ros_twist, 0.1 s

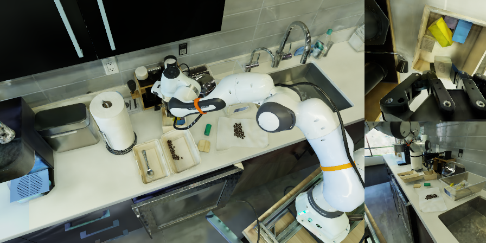R 767 239 97, 16 0 -99, -95 27 -15, 31. Camera 74 634 1188, 46 -32 -83, -58 -82 0

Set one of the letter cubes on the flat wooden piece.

twist: {linear: {x: -0.110, y: -0.033, z: 0.043}, angular: {x: 0.03, y: 0.08, z: -0.19}}
gripper: {position: 0.000}
